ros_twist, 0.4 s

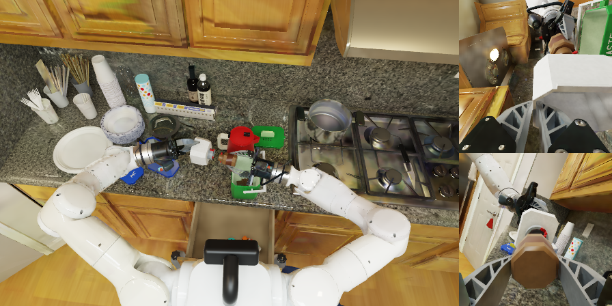R 461 6 213, 25 97 4, 89 -24 39, 44. L 494 134 269, 27 -96 5, 11 -2 -99, 3. Camera -104 6 1113, 55 1 -83, 3 -100 1

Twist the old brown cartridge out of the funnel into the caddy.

right_twist: {linear: {x: 0.003, y: -0.034, z: -0.005}, angular: {x: -0.41, y: 0.26, z: 0.00}}
right_gripper: {position: 0.000}
left_twist: {linear: {x: -0.004, y: -0.011, z: -0.045}, angular: {x: 0.39, y: -0.28, z: -0.17}}
left_gripper: {position: 0.000}
